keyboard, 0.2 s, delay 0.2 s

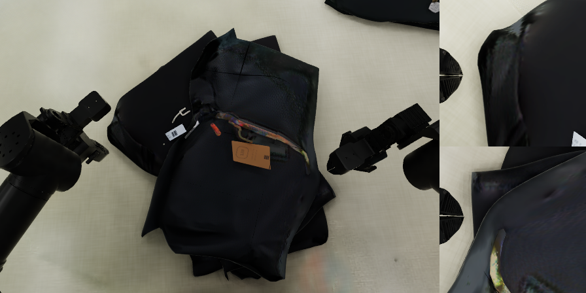R 292 773 245, -23 97 -6, -49 -6 87, 0. L -309 783 288, 16 97 16, 67 2 -75, 0. Camera 836, 0 93 36, 100 0 0

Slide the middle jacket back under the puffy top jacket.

R> a4 f2 s2 L> d4 f1 w4
